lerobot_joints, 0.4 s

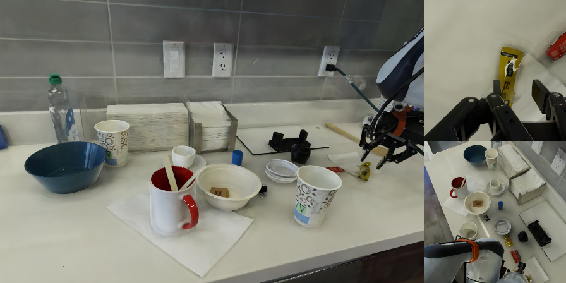R joints -24 8 -9 -146 31 169 10, 417 -295 54, 25 -6 -97, 92 33 22, 42. Camera 219 495 407, 67 -60 -44, -64 -76 7
{"j1.pos": -24.3, "j2.pos": 8.5, "j3.pos": -8.9, "j4.pos": -146.0, "j5.pos": 30.5, "j6.pos": 168.5, "j7.pos": 9.9, "grip.pos": 47}

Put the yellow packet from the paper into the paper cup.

{"j1.pos": -26.0, "j2.pos": 10.1, "j3.pos": -7.1, "j4.pos": -144.8, "j5.pos": 32.0, "j6.pos": 168.9, "j7.pos": 8.1, "grip.pos": 48}
